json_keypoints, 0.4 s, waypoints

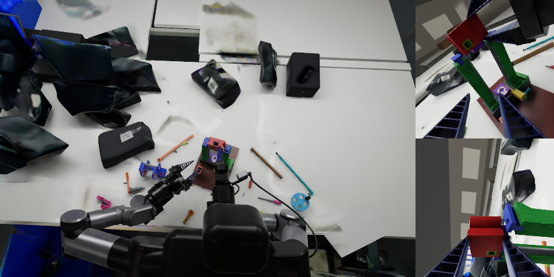R 424 -11 262, 100 0 -4, -4 -15 -99, 50. L 371 97 187, 69 -72 -11, -68 -58 -45, 45. Camera 55 48 1298, 38 0 -93, 4 -100 2
{"right": {"points": [303.7, -11.6, 266.8, 425.0, -6.3, 296.5, 422.1, -16.5, 227.1]}, "left": {"points": [288.9, 182.8, 199.9, 349.1, 77.7, 171.7, 393.4, 115.3, 201.4]}}

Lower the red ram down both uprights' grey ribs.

{"right": {"points": [303.7, -10.9, 258.0, 424.2, -9.0, 266.5, 423.0, -13.1, 239.2]}, "left": {"points": [288.9, 182.8, 199.9, 349.0, 77.6, 171.6, 393.7, 115.7, 201.5]}}
